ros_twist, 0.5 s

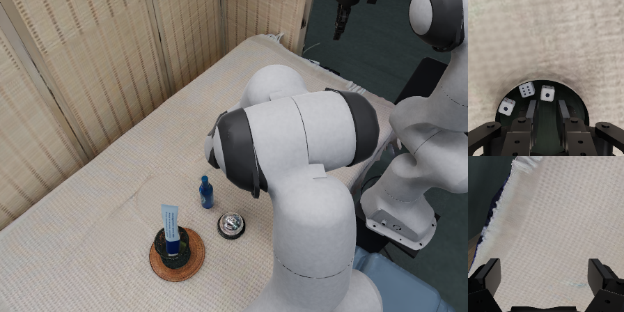R 437 -551 266, 1 1 -100, -48 88 0, 72. L 384 -57 29, -1 0 -100, 7 100 0, 17. Camera 24 422 986, 38 -42 -83, -74 -67 1

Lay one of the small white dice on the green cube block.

right_twist: {linear: {x: 0.000, y: 0.000, z: 0.000}, angular: {x: 0.00, y: 0.00, z: 0.00}}
right_gripper: {position: 0.072}
left_twist: {linear: {x: -0.009, y: 0.002, z: 0.000}, angular: {x: 0.00, y: 0.00, z: 0.00}}
left_gripper: {position: 0.017}
